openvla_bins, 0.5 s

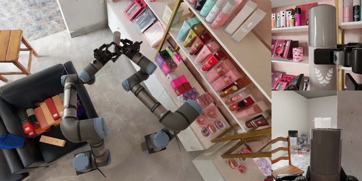R -130 -329 1108, -76 -63 15, 63 -68 37, 47. L -135 -304 1144, 64 -71 29, 76 63 -16, 72. Camera 1520, 12 -38 -92

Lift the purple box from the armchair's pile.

207 111 116 123 143 165 18 68 186 128 94 117 106 210
